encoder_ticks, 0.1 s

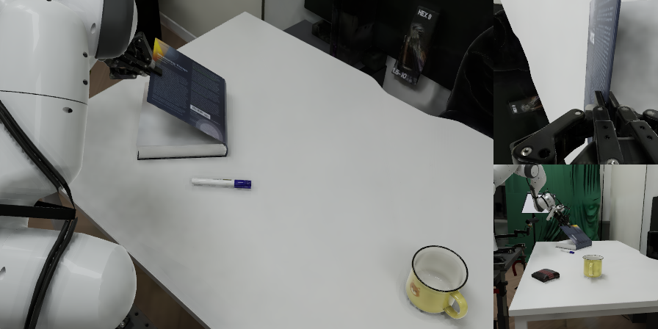R joints 38 47 25 -87 -71 101 42, 515 459 161, 59 -50 -64, -50 40 -77, 4. Camera -60 -417 938, 48 49 -72, 71 -70 0
2477,2588,2338,1056,1240,3199,2529,4

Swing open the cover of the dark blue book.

2496,2608,2343,1094,1254,3176,2538,0
